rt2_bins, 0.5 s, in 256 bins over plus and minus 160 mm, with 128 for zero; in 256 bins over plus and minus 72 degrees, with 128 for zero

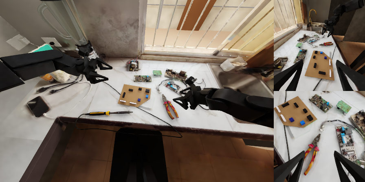R 409 -207 108, 45 44 -77, 68 -73 -2, 71. L 496 174 198, -7 -98 -20, -100 5 7, 79. Base. Camera 218 24 493, 50 0 -87, 1 -100 0

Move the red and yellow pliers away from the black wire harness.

0 186 70 171 126 114 170 71 128 128 128 128 128 128 52 128 128 128
